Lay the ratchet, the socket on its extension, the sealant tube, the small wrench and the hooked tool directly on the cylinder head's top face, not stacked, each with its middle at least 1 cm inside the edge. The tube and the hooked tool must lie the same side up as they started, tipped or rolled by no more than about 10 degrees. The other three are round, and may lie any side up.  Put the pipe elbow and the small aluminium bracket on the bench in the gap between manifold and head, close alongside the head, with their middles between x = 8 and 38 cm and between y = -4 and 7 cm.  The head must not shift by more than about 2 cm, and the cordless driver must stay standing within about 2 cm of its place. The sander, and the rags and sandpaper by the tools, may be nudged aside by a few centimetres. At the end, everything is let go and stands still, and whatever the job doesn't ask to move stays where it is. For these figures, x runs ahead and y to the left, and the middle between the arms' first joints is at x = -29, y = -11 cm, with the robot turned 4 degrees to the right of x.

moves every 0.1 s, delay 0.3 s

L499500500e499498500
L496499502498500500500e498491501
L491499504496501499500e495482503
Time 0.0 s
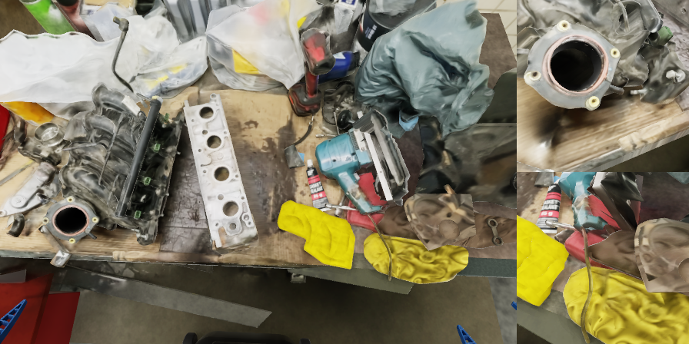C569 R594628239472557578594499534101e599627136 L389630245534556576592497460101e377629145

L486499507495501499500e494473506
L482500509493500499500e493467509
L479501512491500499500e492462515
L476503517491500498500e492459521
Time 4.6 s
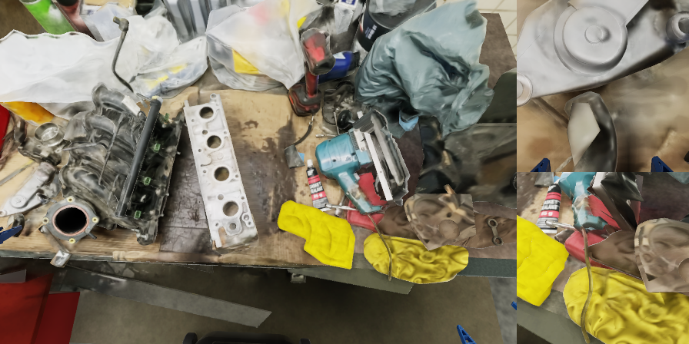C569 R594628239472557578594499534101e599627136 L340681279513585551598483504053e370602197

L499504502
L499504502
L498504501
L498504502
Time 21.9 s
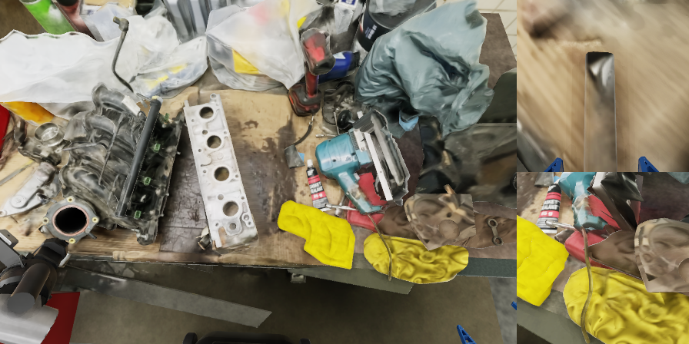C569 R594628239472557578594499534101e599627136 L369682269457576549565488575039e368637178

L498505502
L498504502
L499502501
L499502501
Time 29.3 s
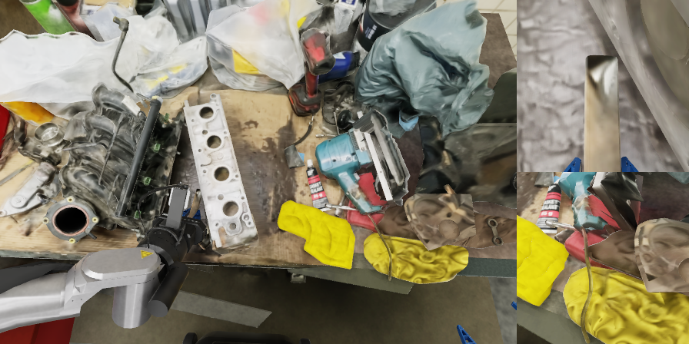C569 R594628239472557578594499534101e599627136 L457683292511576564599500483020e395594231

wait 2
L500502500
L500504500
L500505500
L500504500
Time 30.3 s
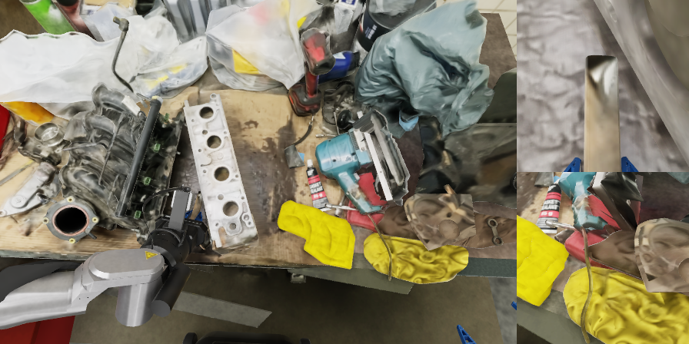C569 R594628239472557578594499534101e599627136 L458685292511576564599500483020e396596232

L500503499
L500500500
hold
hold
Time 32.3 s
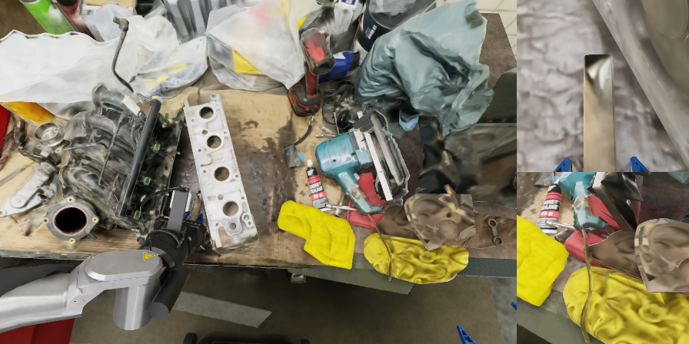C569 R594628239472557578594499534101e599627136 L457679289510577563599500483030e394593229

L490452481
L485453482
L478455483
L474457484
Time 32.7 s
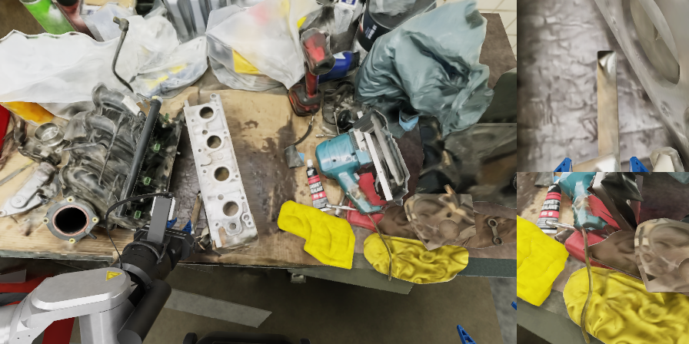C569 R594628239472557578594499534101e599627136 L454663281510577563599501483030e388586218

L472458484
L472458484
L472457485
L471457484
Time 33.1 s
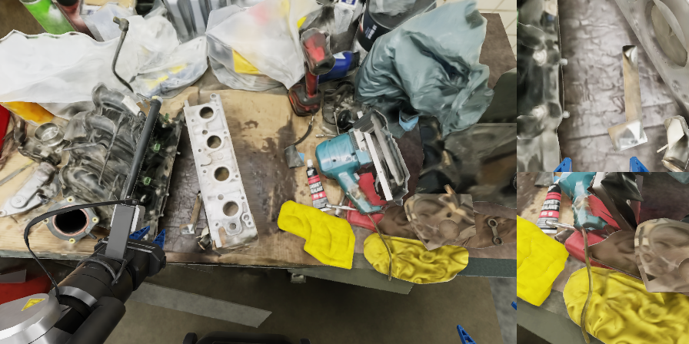C569 R594628239472557578594499534101e599627136 L443644272510577563598501483030e378587200

L483473492
L496489499
hold
hold
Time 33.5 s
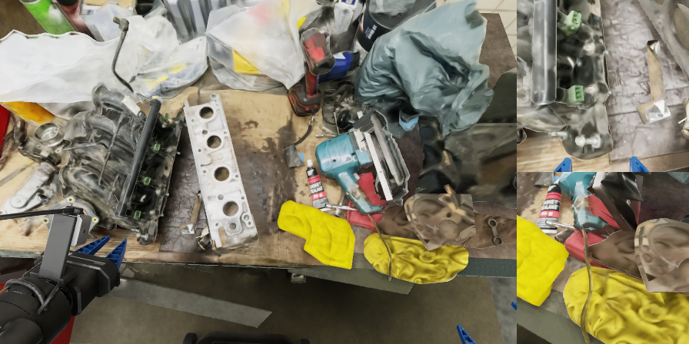C569 R594628239472557578594499534101e599627136 L433630267510576564599500483030e373591190

L490495502501499499500e497505494
L464488506504495499500e492516480
L433483506506489499500e489527465
L414484499505486498500e490533457
L417490491504486498500e495531459
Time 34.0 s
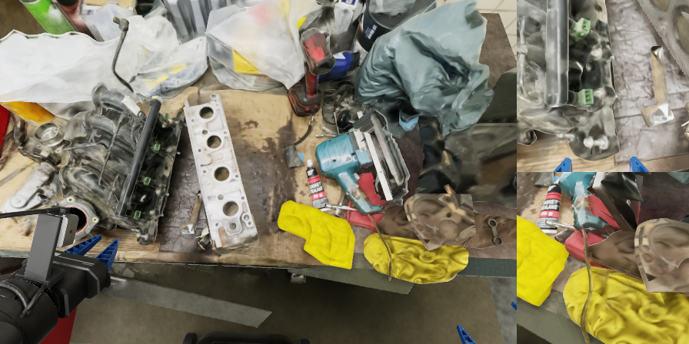C569 R594628239472557578594499534101e599627136 L427628268509575566599501485030e371595184

L442496489502489499500e499521471
L475499494501495499500e500508487
L495500499
hold
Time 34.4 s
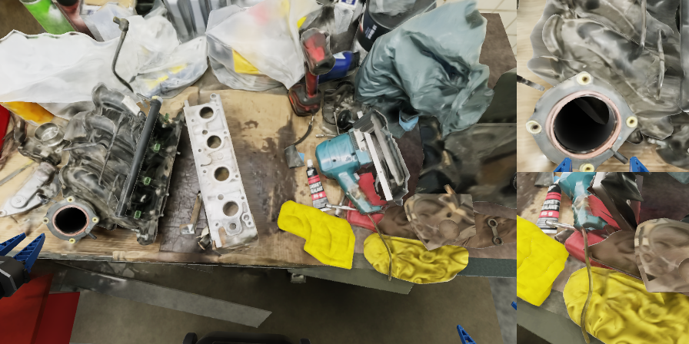C569 R594628239472557578594499534101e599627136 L396623266498571570600500503030e368605172

hold
hold
R494489507500500500460
R487478513500500500460
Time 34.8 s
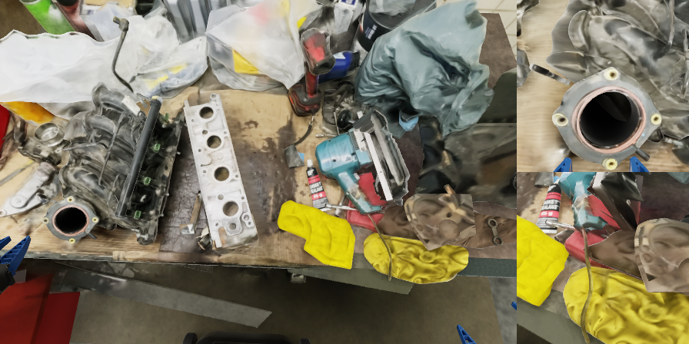C569 R594628239472557578594499534101e599627136 L395623266498571571600500503030e368606170

R490484510500499499460
R497495503500499499460e500489498
R500499500500500500469e497494495
R502500500500501500485
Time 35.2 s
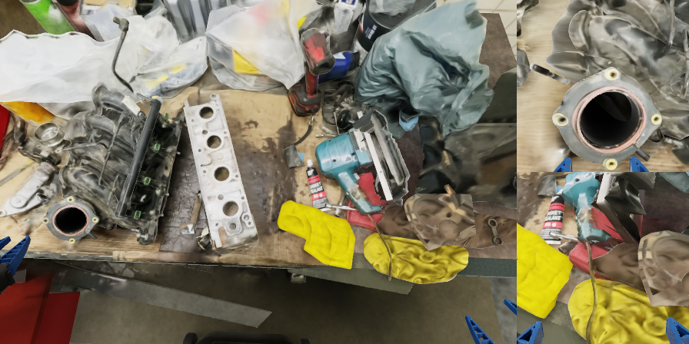C569 R591623242472557577594499535056e601623138 L395623266498571571600499503030e368606170

hold
hold
hold
hold
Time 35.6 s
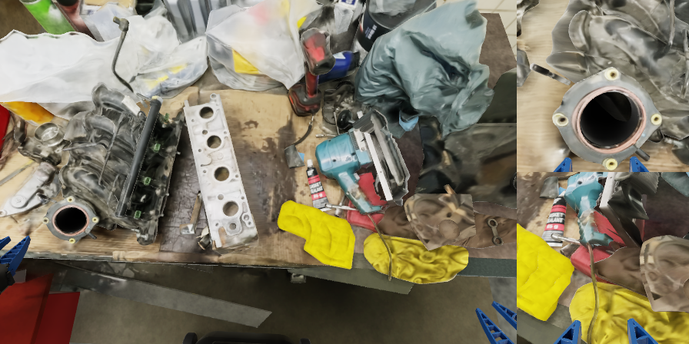C569 R591623242472557577594499535026e601621138 L395623266498570571600499503030e368606170

R499500501e500501500
R498499504502499502500e500503501
R497498508505498503500e501508502
R497497512508497504500e501512503
R495495517510497506500e501515505
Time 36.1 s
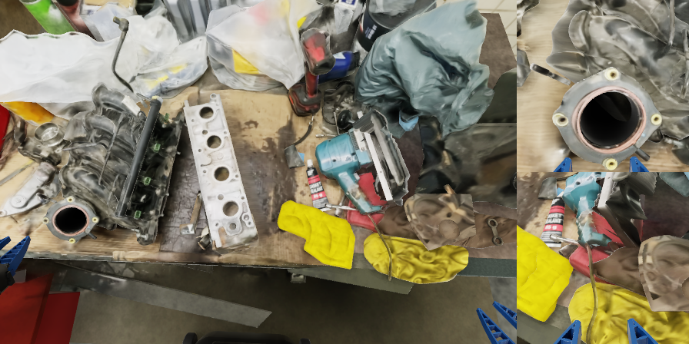C569 R591622243471555578594500535026e601622138 L395623266498570571600499503030e368606170

R494494520512497508500e502518507
R493492522514496508500e502522509
R493491525515496509500e502524512
R492489528516496510500e502526514
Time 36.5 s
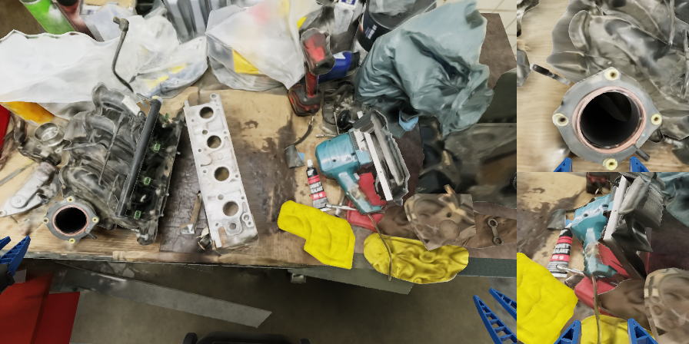C569 R589620250464541584592501538026e601628140 L395623266498570571600499503030e368606170

R493489529517497511500e501528516
R493488531518498512500e500530519
R493488533518499513500e499531522
R491489534517500514500e498531525
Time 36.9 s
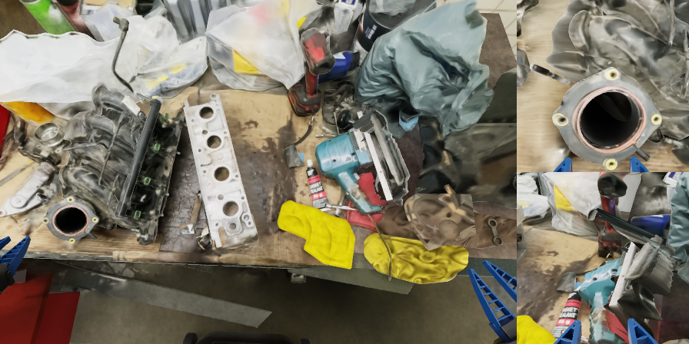C569 R587615261457516589590503544026e602638145 L395623266498570571600499503030e368606170

R489490535516500514500e496531528
R486492535515501514500e495529531
R484494537513502514500e494528533
R479497537511501513500e492526536
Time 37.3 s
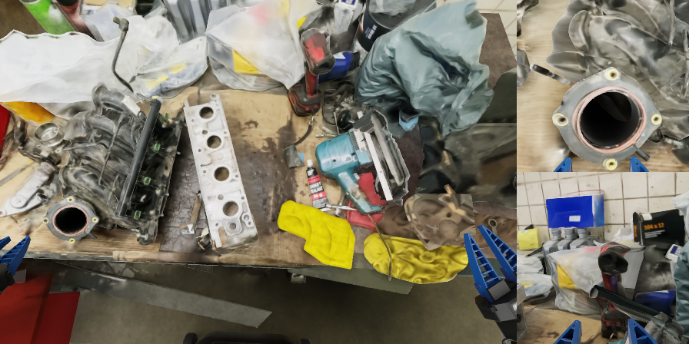C569 R584610275457485589589508544026e601650154 L395623266498570571600499503030e368606170

R474499538509501512500e491524538
R470502538507502511500e489521539
R463504537505501510500e488518539
R457506535502500509500e487515539
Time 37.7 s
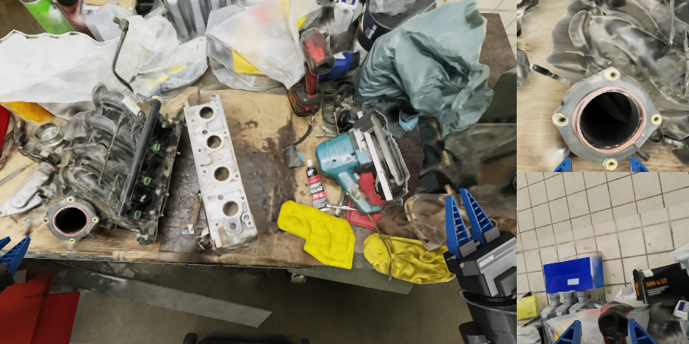C569 R578609290466463586589517542026e598660168 L395623266498570571600499503030e368606170

R453507533500500507500e486512538
R449507529500500504500e486509537
R446508525498499502500e484507536
R445509521497499502500e484505534
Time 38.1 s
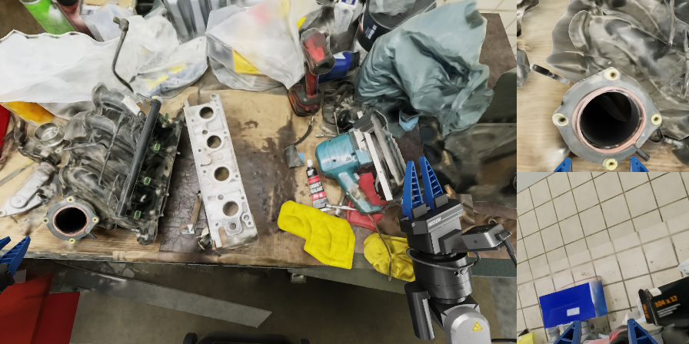C569 R566611303473456586588525540026e594666181 L395623266498570571600499503030e368606170

R444508516497498500500e485502531
R445508512497498498500e486500529
R450508509497498497500e487499525
R455507505498498496500e489498522
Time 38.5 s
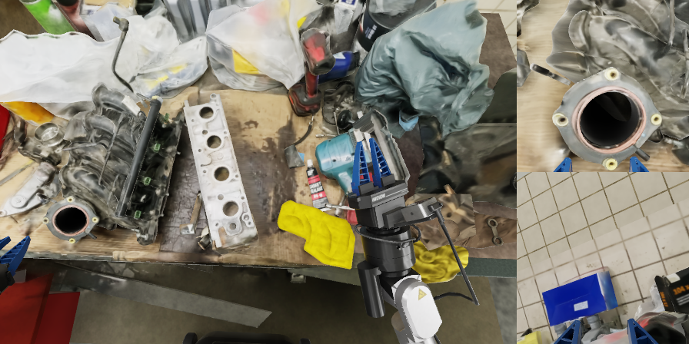C569 R543616314475458587588528539026e588669196 L395623266498570571600499503030e368606170

R462507503498498497500e490498518
R469506502498499497500e492498514
R478504501499499497500e494498511
R486502500e497499506
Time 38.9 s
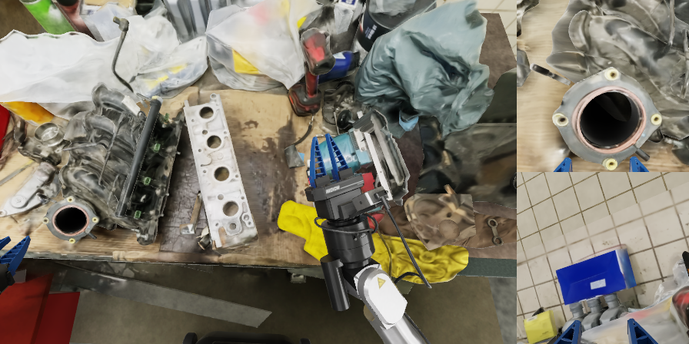C569 R525619317472463588588526539026e583669205 L395623266498570571600499503030e368606170

R495501501e498500503
R498501500
hold
hold
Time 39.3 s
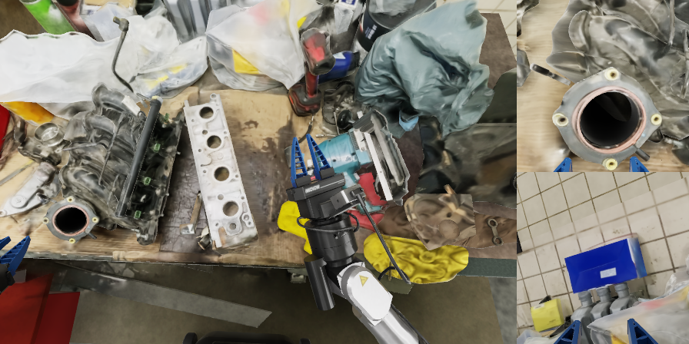C569 R519620317470464589589524540026e581668208 L395623266498570571600499503030e368606170

hold
R501503504499501500500e500498503
R502510513495502501500e497497507
R504520526491504502500e492496514
R505529537488506503500e487495520
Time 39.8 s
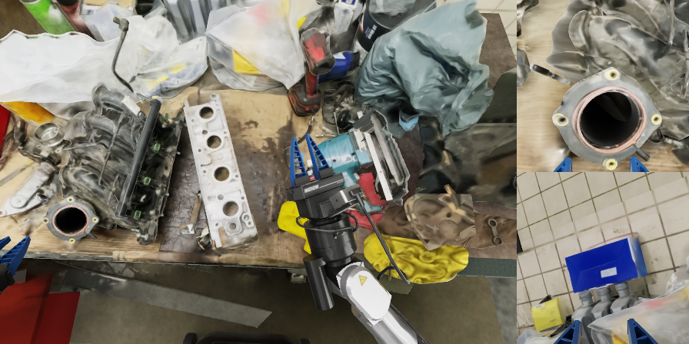C569 R519621318471465589589525539026e581668209 L395623266498570571600499503030e368606170

R504538545484508504500e483493526
R503546548481509503500e479489530
R501551547479510502500e476486532
R501555543477511501500e473483533
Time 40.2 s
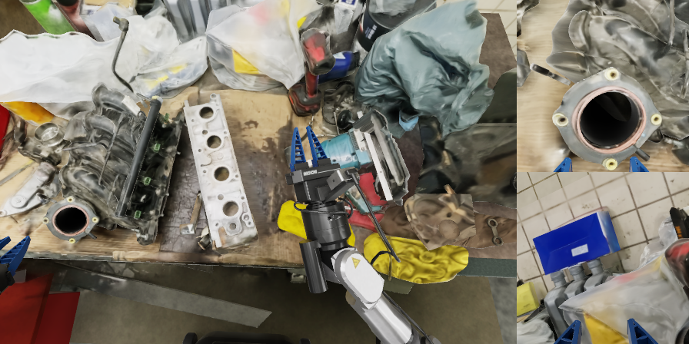C569 R522633332480480596590535526026e576666216 L395623266498570571600499503030e368606170

R500556536476512499500e470479533
R501554528476512497500e469475532
R502548519476512495500e468472529
R505541510477513494500e467471526
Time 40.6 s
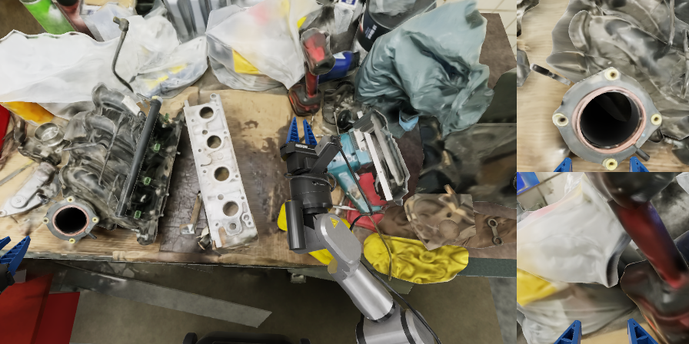C569 R524657349497514599591541497026e566659228 L395623266498570571600499503030e368606170

R506531502479512494500e468470522
R509523495481512493500e470470518
R511514491483511493500e473472514
R511508489486510494500e476475511
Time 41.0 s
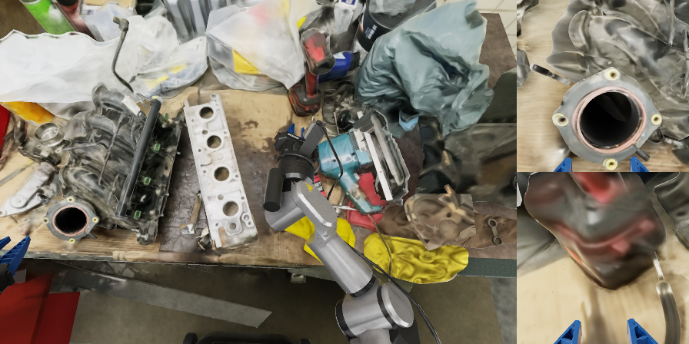C569 R527677353516547587590529468026e554649239 L395623266498570571600499503030e368606170

R510502489489509496500e481479507
R508499490492507496500e486484505
R504497494496504498500e492490503
R502498498e497496501
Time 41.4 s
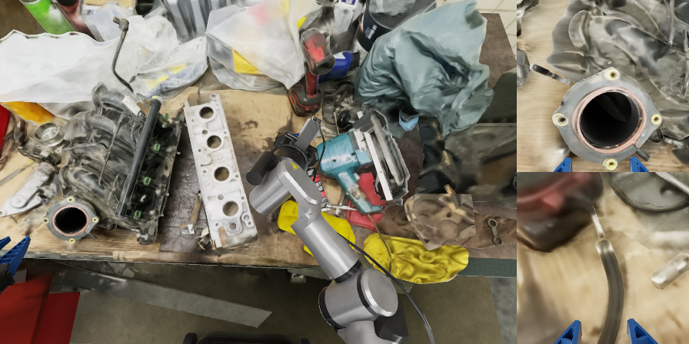C569 R531683349531561573586514451026e545640243 L395623266498570571600499503030e368606170

hold
hold
hold
hold
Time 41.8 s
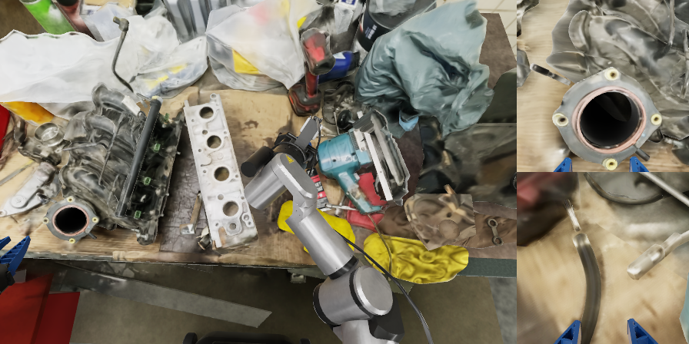C569 R532682347536564568584510447026e541636245 L395623266498570571600499503030e368606170

R500500502
R500500503
R497501504
R497501504499499500500
R497501503
R497500503
R496501503
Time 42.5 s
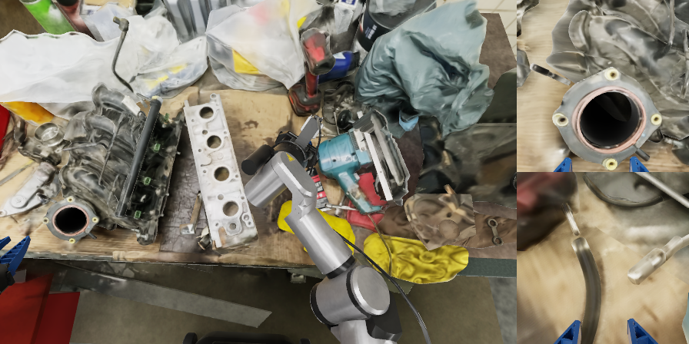C569 R533683348536565567584509446026e540636245 L395623266498570571600499503030e368606170

R497502503499500501500
R497502503
R497501503
R496502502
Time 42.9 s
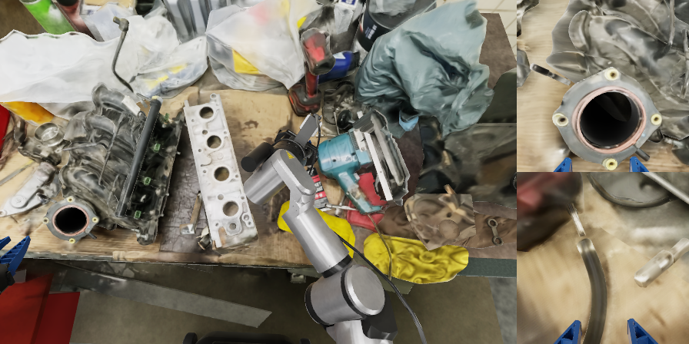C569 R532684349536565567584509446026e537634245 L395623266498570571600499503030e368606170

R497503501
R498503501
R499503500
R498503500
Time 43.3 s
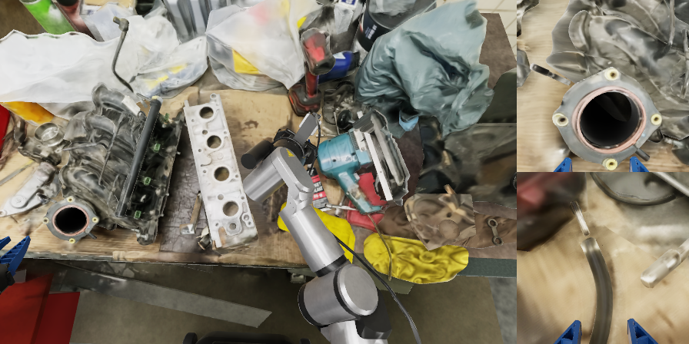C569 R532685350536566566584509446026e534633245 L395623266498570571600499503030e368606170

R499504500
R499504500
R499505500
R499505500
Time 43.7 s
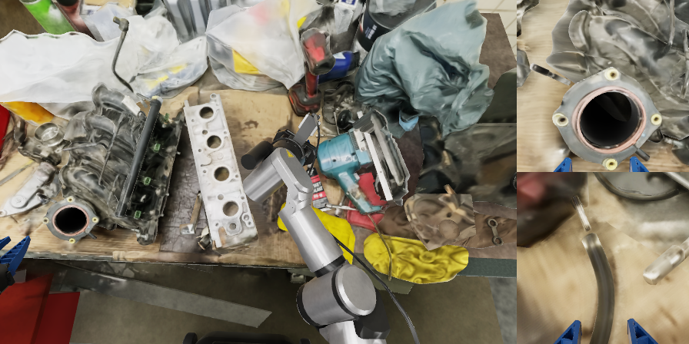C569 R532686350536566566584509446026e533633245 L395623266498570571600499503030e368606170

R499506499e498497500
R500500500
hold
hold
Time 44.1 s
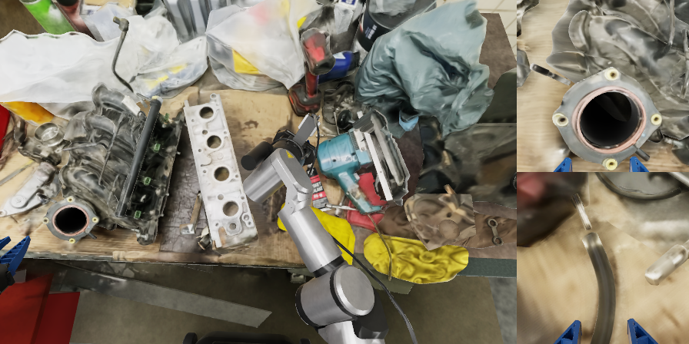C569 R532686350536565567584510446026e533633245 L395623266498570571600499503030e368606170

hold
hold
R499501500501500500474
R499501500501500500474
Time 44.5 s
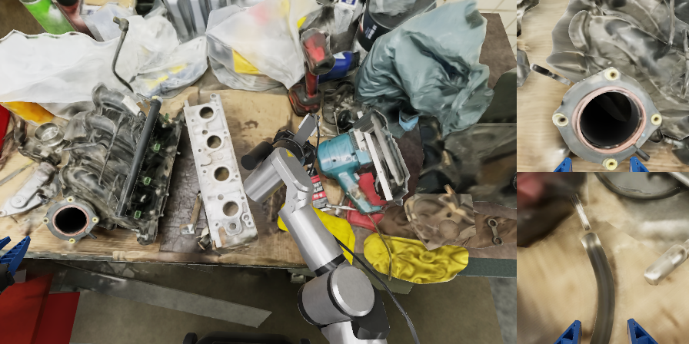C569 R532686350536566566584509446026e533632245 L395623266498570571600499503030e368606170

R501501499500500500486
R501501499500500500487
R501501500500501500487
hold
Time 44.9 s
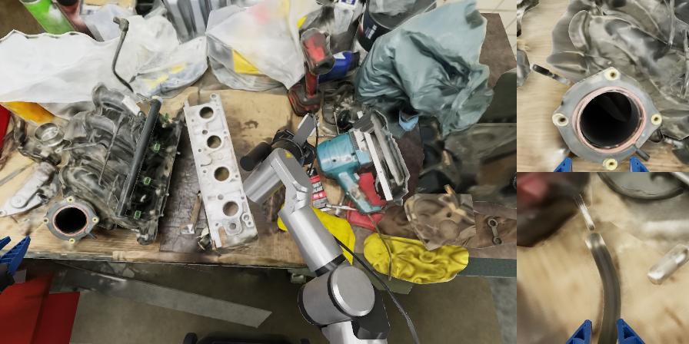C569 R531686351535565567584510446014e533632245 L395623266498570571600499503030e368606170

hold
hold
hold
hold
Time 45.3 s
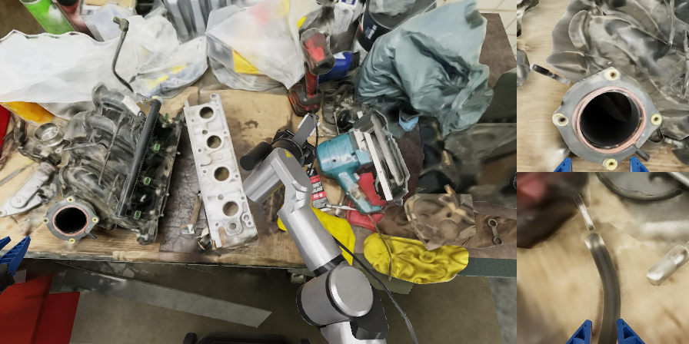C569 R532686351536565567584510446014e532632245 L395623266498570571600499503030e368606170

hold
R500494498
R499487496
R495481497501498500490
R492479498501497501490
R479473496501491501490
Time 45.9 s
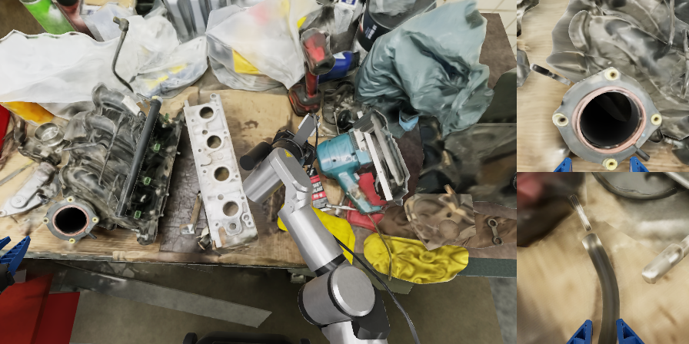C569 R532684349537566566583509445013e535632245 L395623266498570571600499503030e368606170

R467466494501484500490
R459463494501481500490
R462464493501482500490
R463463494501482501490
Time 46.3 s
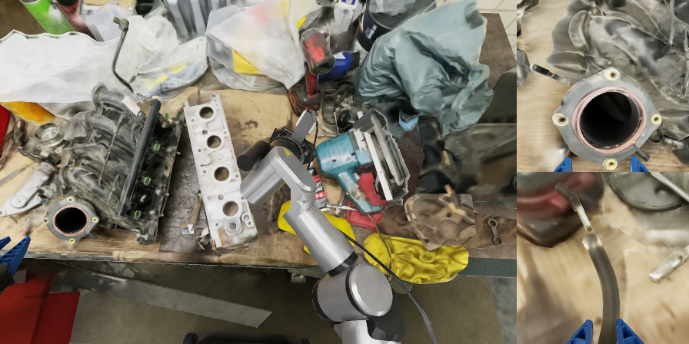C569 R524674347528566570590509457013e541630246 L395623266498570571600499503030e368606170

R462462493501482501490
R463461493502482500490
R462461493502482500490
R462462493502482501490
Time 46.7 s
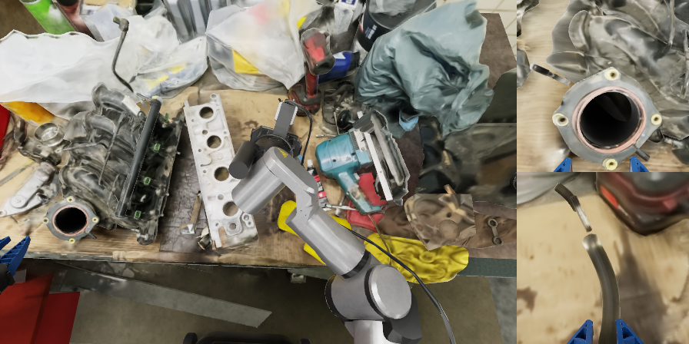C569 R509662344509567574598508481013e546627247 L395623266498570571600499503030e368606170

R462461492502482501490
R462461492501483501490
R462461492501483501490
R476475496501490501490
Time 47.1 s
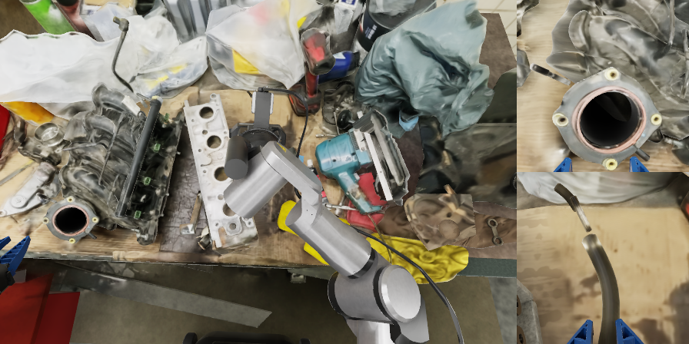C569 R495651341491566574600508504013e546622247 L395623266498570571600499503030e368606170

R492488499502497501490
R499497500
R499497500
R500497500
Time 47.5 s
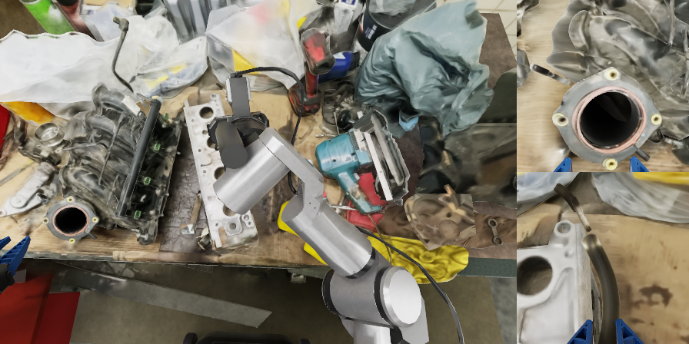C569 R484640339478566572597508523013e543616247 L395623266498570571600499503030e368606170

R500497500
R500498500
hold
hold
